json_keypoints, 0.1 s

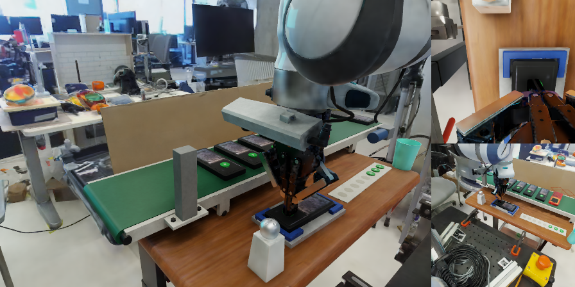R 488 95 35, -1 0 -100, 100 2 -1, 1. Camera 251 422 295, 75 -55 -37, -59 -81 2
{"arm": {"points": [489.2, 95.4, 155.4, 477.8, 95.0, 35.4, 498.7, 95.4, 35.3]}}

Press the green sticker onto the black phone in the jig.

{"arm": {"points": [488.8, 95.4, 153.5, 478.4, 95.1, 33.5, 498.3, 95.6, 33.5]}}
